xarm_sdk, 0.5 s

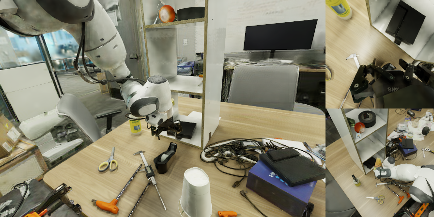R 678 60 91, 27 13 -96, 61 -79 6, 79. Camera 118 -332 563, 74 54 -41, 56 -83 -7
arm.set_servo_cartesian([678.5, 60.0, 91.2, 176.3, -16.8, 38.5])
arm.set_gripper_position(846)

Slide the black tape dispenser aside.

arm.set_servo_cartesian([648.0, 43.4, 113.8, 172.2, -12.9, 65.7])
arm.set_gripper_position(848)
